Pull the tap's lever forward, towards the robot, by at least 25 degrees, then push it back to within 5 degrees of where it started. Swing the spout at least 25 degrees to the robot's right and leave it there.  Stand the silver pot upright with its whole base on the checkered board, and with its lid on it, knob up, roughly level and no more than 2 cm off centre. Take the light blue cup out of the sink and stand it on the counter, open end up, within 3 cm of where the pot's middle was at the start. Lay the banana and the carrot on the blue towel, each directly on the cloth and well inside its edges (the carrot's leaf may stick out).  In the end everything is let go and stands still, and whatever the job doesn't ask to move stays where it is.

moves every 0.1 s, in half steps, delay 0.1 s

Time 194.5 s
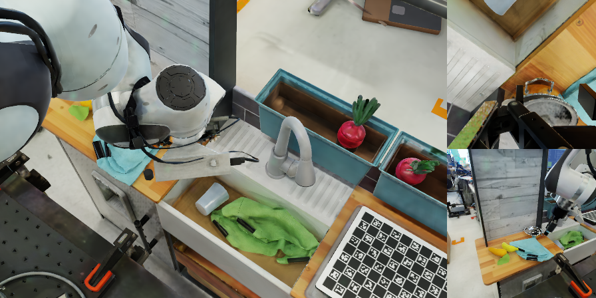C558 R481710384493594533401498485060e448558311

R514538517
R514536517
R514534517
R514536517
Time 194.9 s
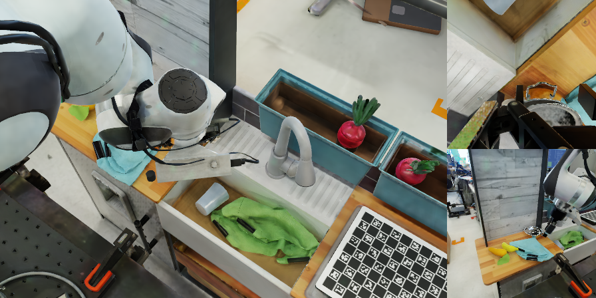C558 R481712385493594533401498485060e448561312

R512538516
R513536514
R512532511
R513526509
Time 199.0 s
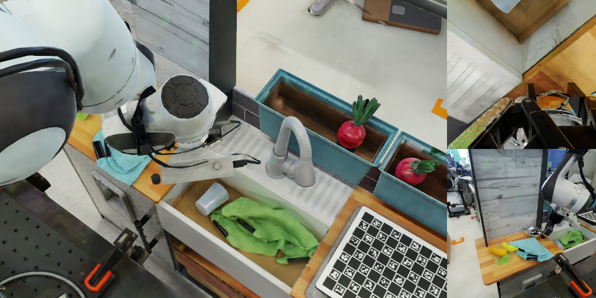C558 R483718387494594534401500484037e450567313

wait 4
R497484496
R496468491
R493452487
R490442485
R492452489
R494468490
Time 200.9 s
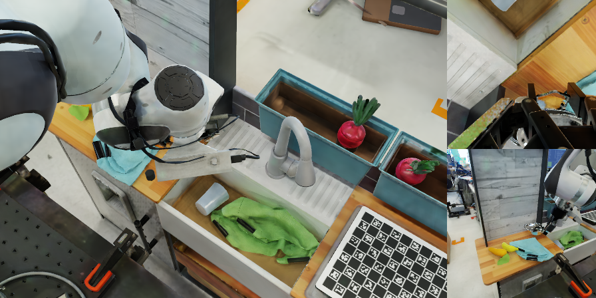C558 R481710385494594534402500483037e448559310

hold
hold
R495494472
R490486442
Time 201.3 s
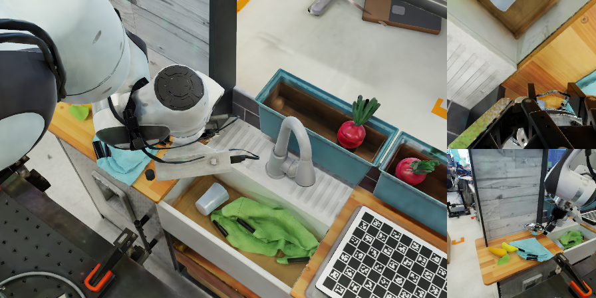C558 R481710384494594534401500484037e449559310

R492486443
R504482429501502498490
R515480422499504497490
R522478412500506496490
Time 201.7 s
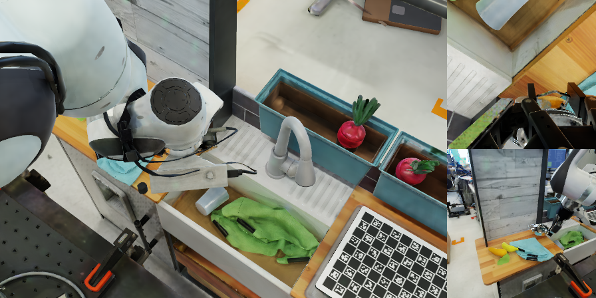C558 R481708376494594534401498487037e451556304

R538480412500510496490
R552482419502512496490
R563486425502514496490
R549490451502510496490
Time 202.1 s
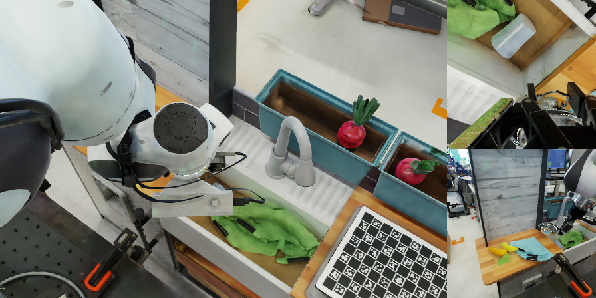C558 R486706363497594534400498495037e454553296

R551492455500510496490
R554492454499512497490
R562492447499516497490
R553494456499512497490
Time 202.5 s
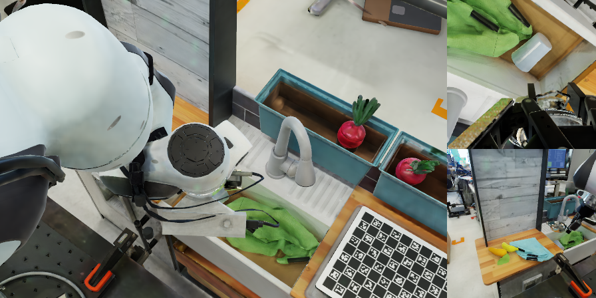C558 R494705355500594534400499503037e456551290

R561494451499514497490
R564496448501516498490
R571494443500520500490
R559496457500516500490
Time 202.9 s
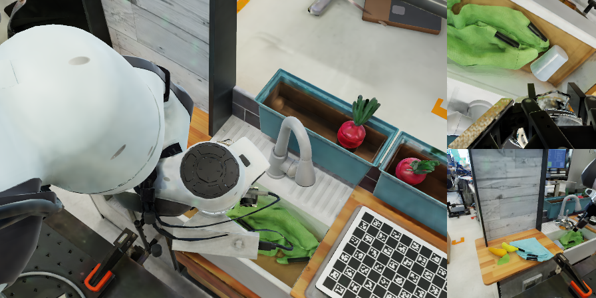C558 R502703347504594534401500511037e457551285

R565496455500518500490
R565496455500518500490
R573496448502520501490
R560498460501516503490
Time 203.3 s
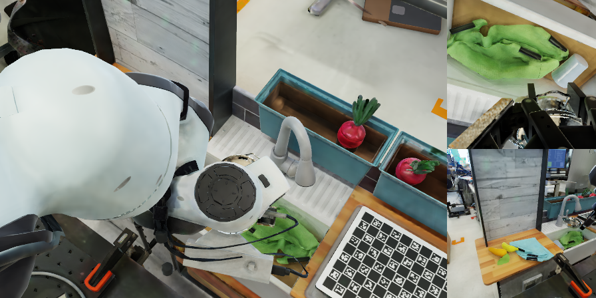C558 R510702339508594533402501521037e458550281

R564498457501516503490
R568498455501518503490
R575496449501520503490
R561498462501516503490
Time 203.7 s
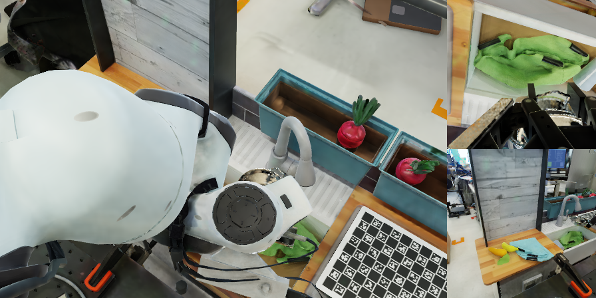C558 R519702331512594532405501531037e458551278

R567498464501520503490
R572500464501524503490
R583500460501528503490
R567504472501520503490
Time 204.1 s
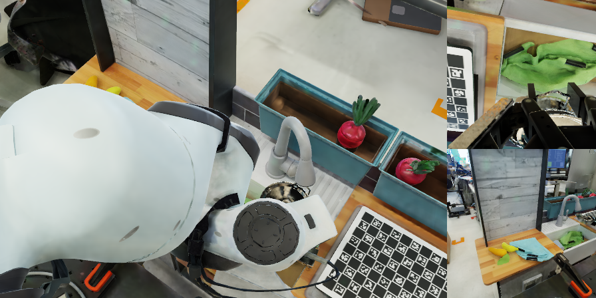C558 R528700323515594530409501542037e459551276

R573506474500524504490
R580510477500528504490
R582512478498530504490
R593514479498534504490
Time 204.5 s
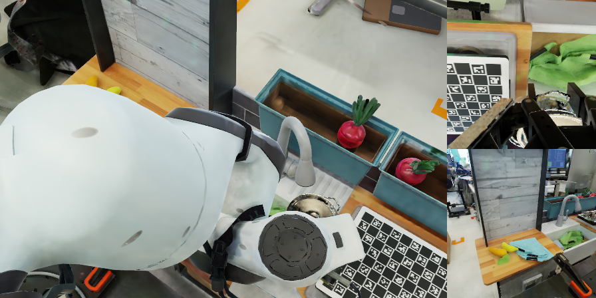C558 R537698317518594528416500554037e459551277

R599518481498538504490
R586522487498532504490
R591524487498534504490
R591524487496534503490
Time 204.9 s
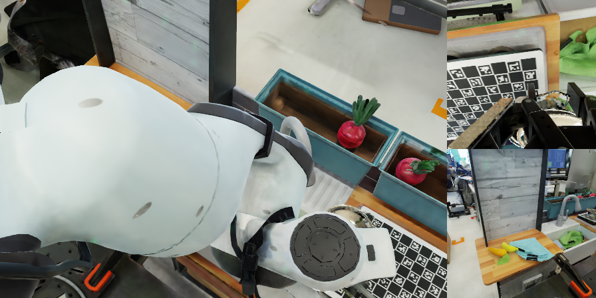C558 R548697313522595523428499569037e459554281

R586524487497530501490
R580528491497526501490
R569532494497522501490
R556534496497516501490
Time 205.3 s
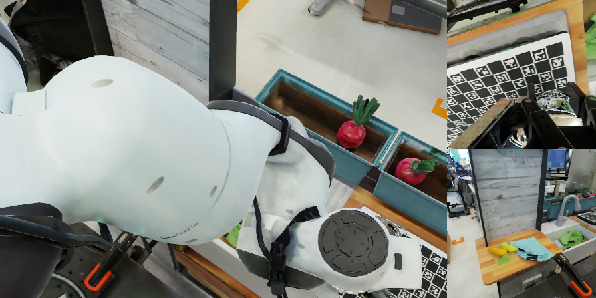C558 R558697310524595519440499580037e460559286

R543540500497510501490
R532544504
R525546504
R520538504
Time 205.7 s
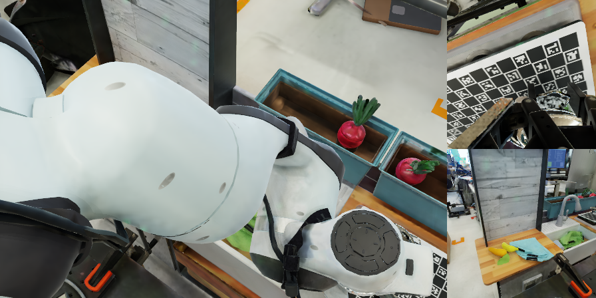C558 R562699309526595517446500584037e461563288

R518536505
R516536504
R516536504
R516538504
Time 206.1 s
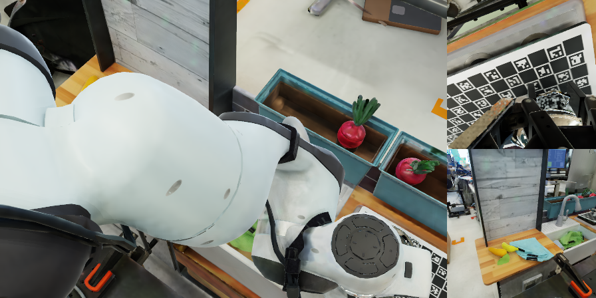C558 R563703309525595517446499584037e462566288

R516532504
R516528504
R516522504
R514520503
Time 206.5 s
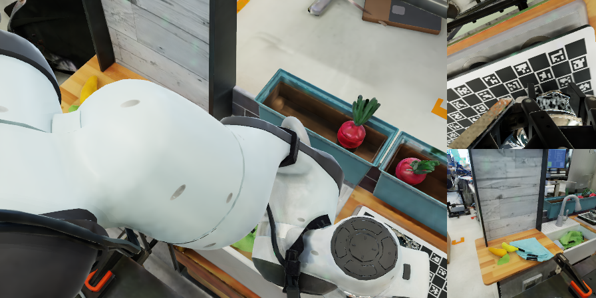C558 R563705309525595517446499584037e463568288

R514518503
R513518505
R512518504
R510514503
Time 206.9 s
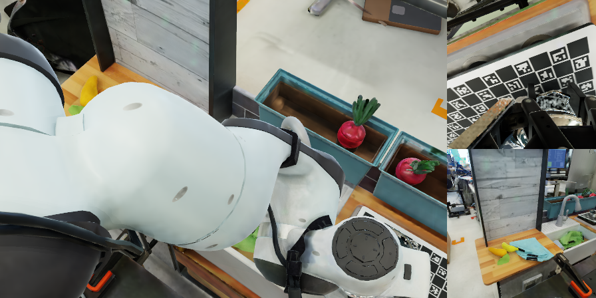C558 R563706309525595517446500584037e463569288

R506508501
R500506500
R496506498
R494504499
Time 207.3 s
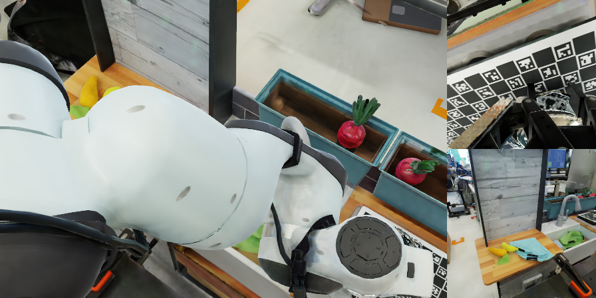C558 R565707310526595516445500584037e463571289

R494504499
R494504499
R494504499
R494504499
R494504499
R494504499
R494504499
R494504499499500502523
R494504499499500502523
R494504499499500502523
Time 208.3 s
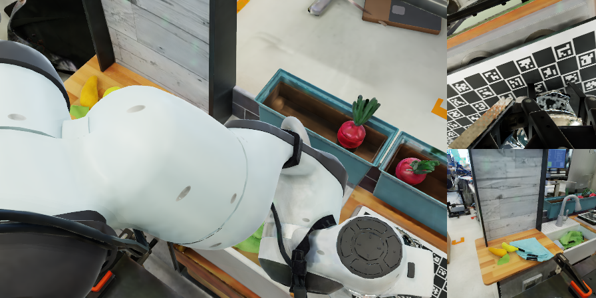C558 R565707310525595516445500584040e463571289

R499498497500502500517
R507488499501502498508
R509486496
R509486496
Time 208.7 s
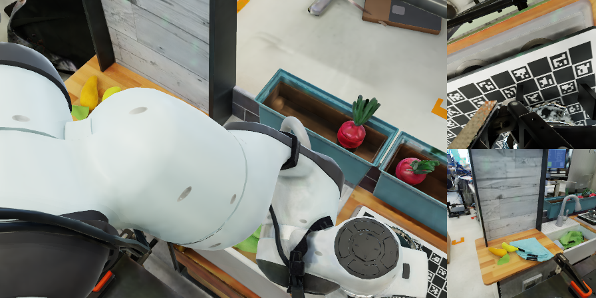C558 R563709310524596516445499584060e463572289

R509486496
R508486498
R506486501
R505486503
R504488505
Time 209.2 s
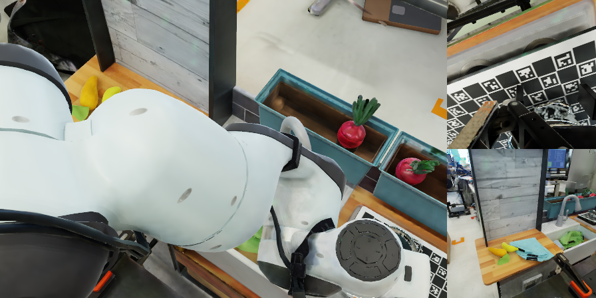C558 R564708309524596516446500584060e463572289

R503492504
R498498504
R491476500
R485454494
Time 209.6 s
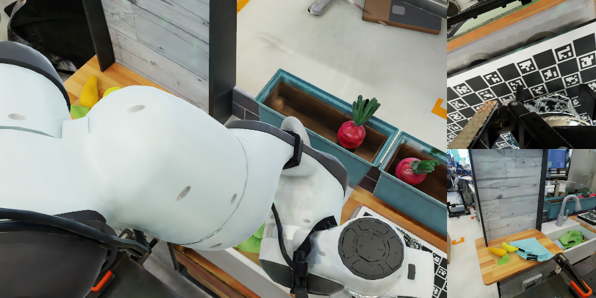C558 R565707309525595516446500584060e463570289

R472430494
R454416496498498504500
R428434511498494508500
R406458527496490512500
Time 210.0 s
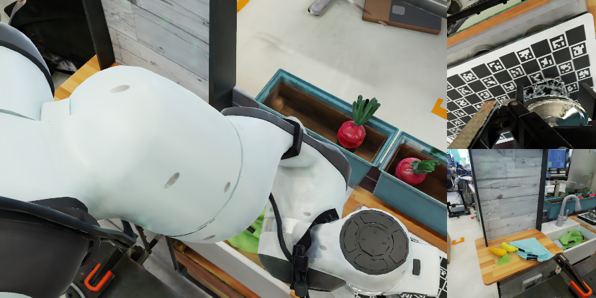C558 R564699309526595517446500584060e461564289

R392480537494488515500
R384494542493488517500
R384500542493490517500
R388500540493490517500
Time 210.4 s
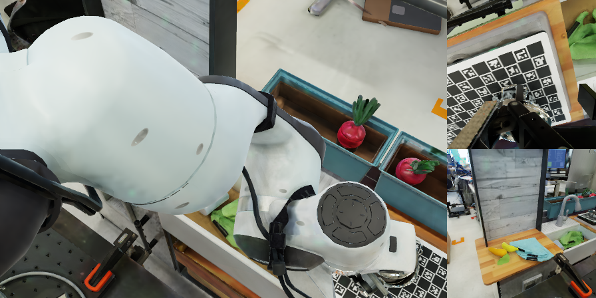C558 R554695314521596517442498582060e458556290

R417496524493492512500
R421496524493492512500
R421496525493492512500
R412498532492492514500
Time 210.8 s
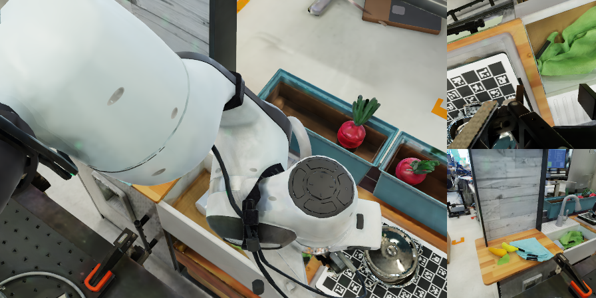C558 R540696322514598516439496579060e454551295

R429498526494494511500
R429500530494494511500
R429502535493494512500
R423506542493492512500
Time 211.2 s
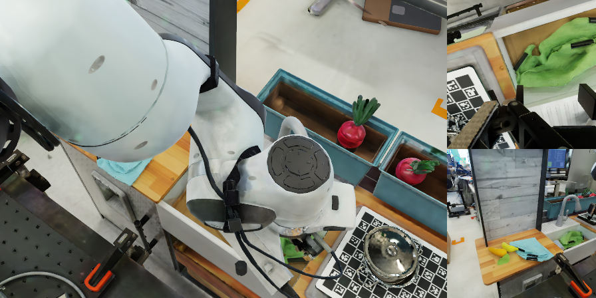C558 R530697328508599515436494577060e451549298

R440504531494494511500
R440506536494494511500
R440508540494494511500
R435512549494494511500
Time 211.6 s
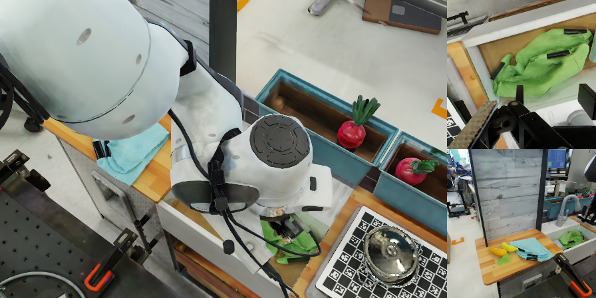C558 R521699336503599514434492575060e448548302

R449508536494494508500
R448512542494494508500
R446516546493494510500
R440522552494494511500
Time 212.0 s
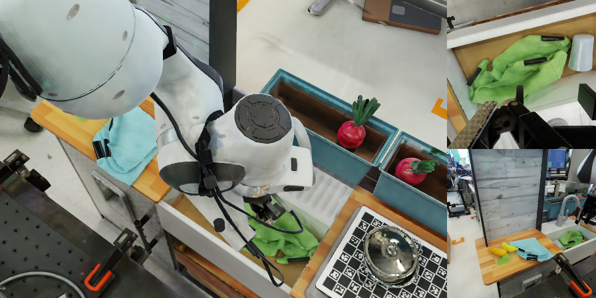C558 R512700344499599512432490573060e445548306

R456520540494496508500
R457528543494494508500
R460532544494494508500
R462534545495494509500
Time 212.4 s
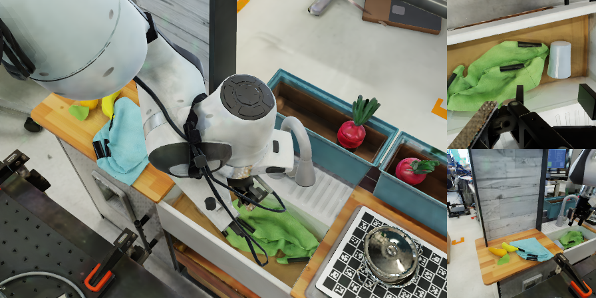C558 R504702351494599511430488571060e443549310

R468534546495496509500
R481528535496496507500
R495534527497498505500
R503536520497498505500
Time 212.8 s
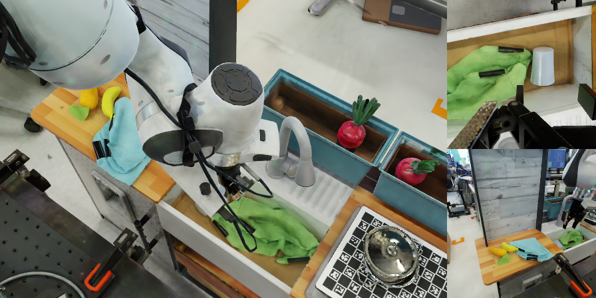C558 R498704357491599509429487569060e442551313

R507540517497498505500
R507540517495498504500
R507538517
R507534517498498504500
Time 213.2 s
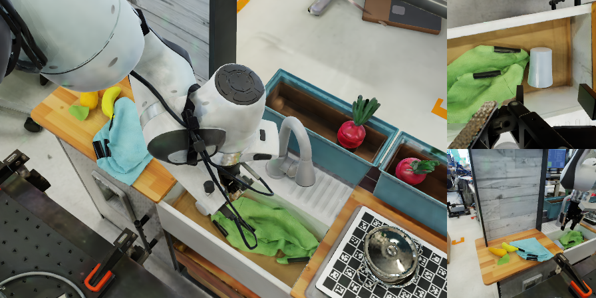C558 R498708359489599508429486569060e443554314

R505532516498496504500
R505532516497496505500
R504528514
R506522510
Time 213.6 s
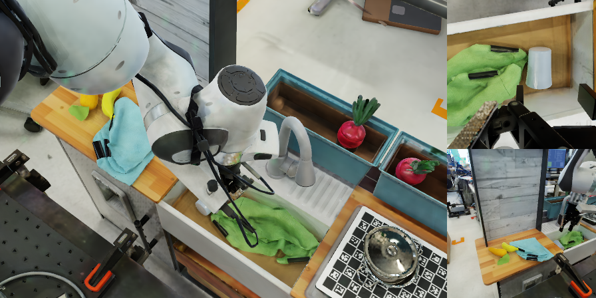C558 R498710360487599508428486568060e443557315

R507518508
R505516507
R504514505
R504514505
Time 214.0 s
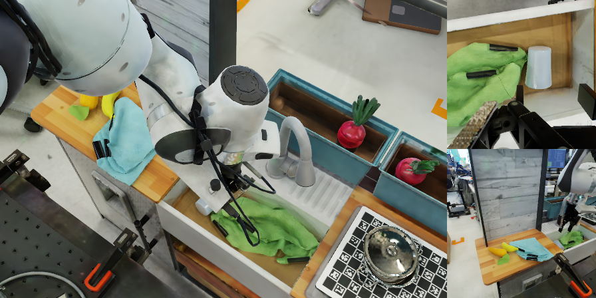C558 R498711361487599508428485568060e444558315

R504512505
R504510502
R504506500
hold
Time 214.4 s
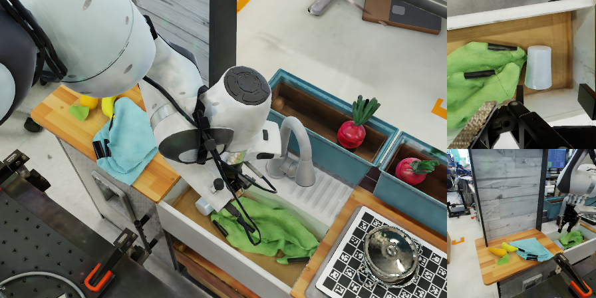C558 R498713362486599507428485567060e444560316

hold
hold
R498496499
R496496498
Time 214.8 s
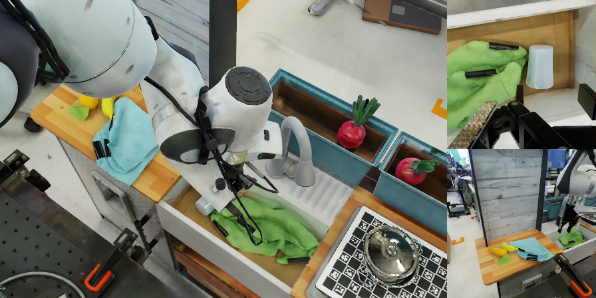C558 R499713361486599507428485567060e444560316

R496498498
R496498498
R499498497
R499498497
R497498496
R496498498
R496498498
R496498498
R496498498
R496496498
R498496499
R498496499
R500496500
R500496500
R494518503
R488542505497500501500
R486566509
R486586513495500502500
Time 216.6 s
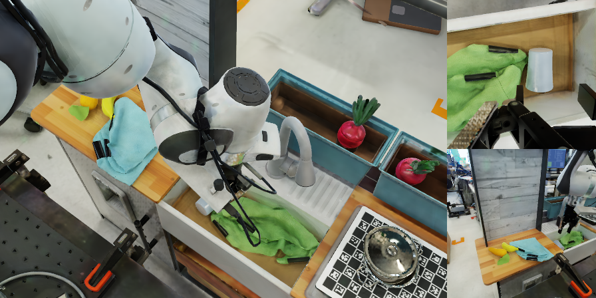C558 R497714361485599506428485568060e444561317

R495598518
R505602521
R513600523
R515596522
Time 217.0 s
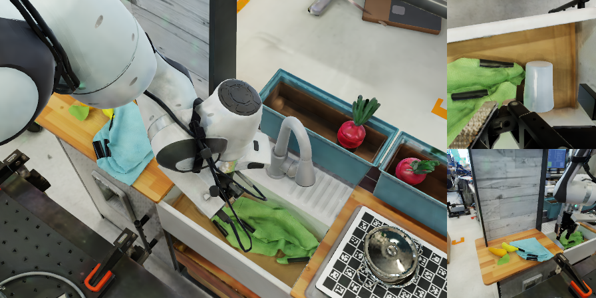C558 R493723361483599503428485568060e445567319

R518588521503500495500
R516580520504500493500
R516574520504500493500
R514572521504500493500
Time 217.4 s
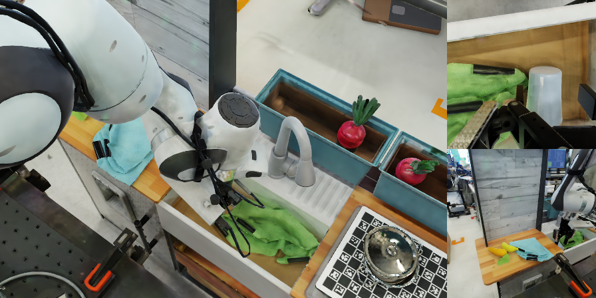C558 R493733361483598502428486568060e446576320

R515558519503502495500
R516544517503502495500
R517532516503502495500
R516528513503500495500
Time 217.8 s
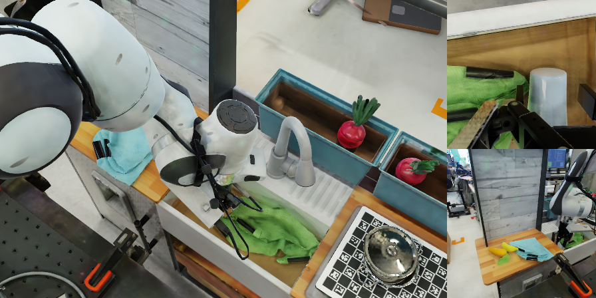C558 R493738362483598502428486568060e446581321

R515528510503500495500
R513528509
R513526509503500495460
R511522506502500496460
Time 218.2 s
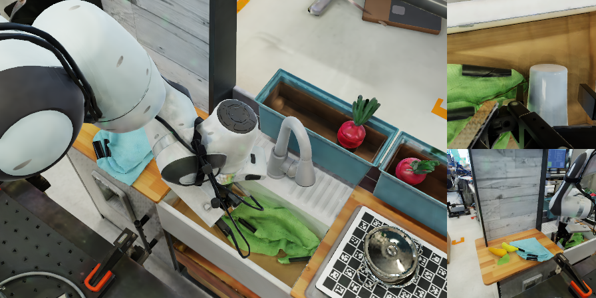C558 R493739363483599503428486568060e446582321

R509518500502500496460
R505510498501500498460
R505506498501500498460
R505506496501500498460
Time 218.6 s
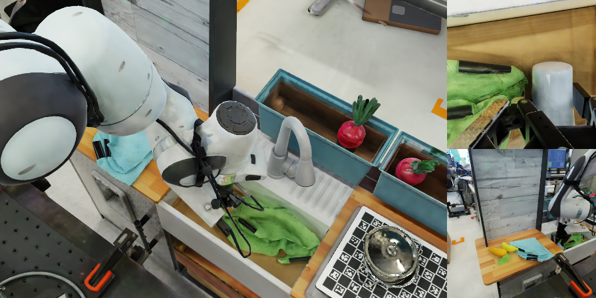C558 R494741364485599503427486567044e446584321

R505506496501500498460
R505506496
R504506497
R502506496
R502506496
R505490496
R507474495
R510458494
R508442493
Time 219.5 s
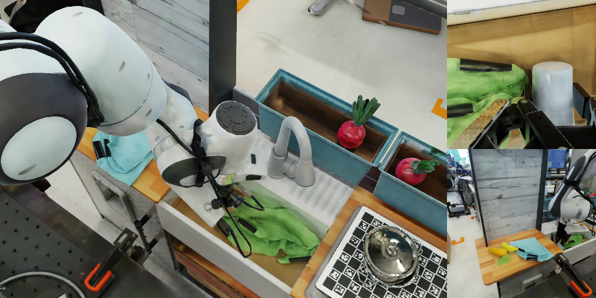C558 R495740364486599504427487567044e446584321

R505420491
R500402487
R493392483
R487386477497500505490
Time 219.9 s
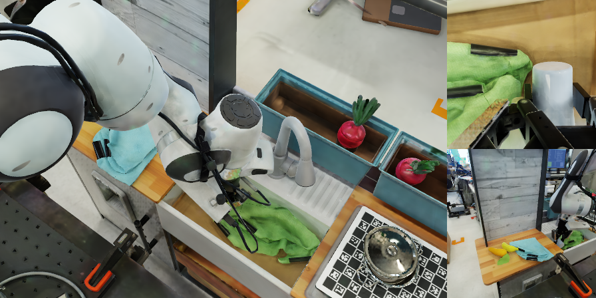C558 R499734365488599505427487567044e447580320

R480384473496500507490
R477384472495500509490
R473386470495500509490
R473390470495500509490
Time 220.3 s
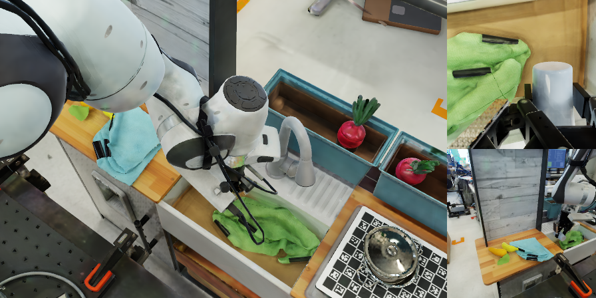C558 R501722365489599506427488568044e446570319

R470414470495500509490
R469436472495500509490
R469458474496500507490
R469470477496500507490
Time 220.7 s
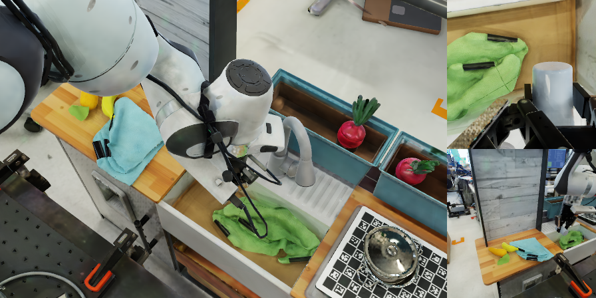C558 R501714364488599506427487568044e444562317

R471474478496500507490
R474472481496500507490
R478472486497498505490
R485476490
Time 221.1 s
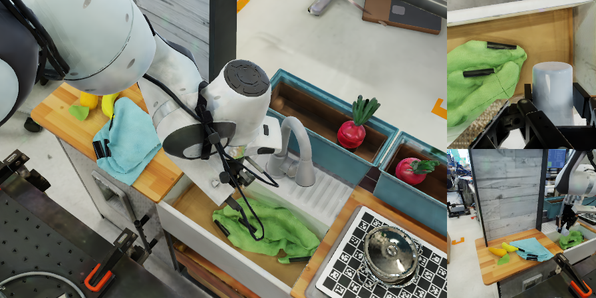C558 R499713363486599505428487568044e444561317

R492484494
R496494495
hold
R502508501
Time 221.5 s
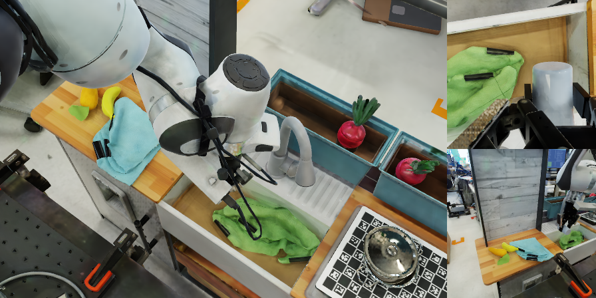C558 R497709361485599504428486568044e443557316

R503508504
R504508505
R504508505
R504508505
R505508503
R507508504
R507506504
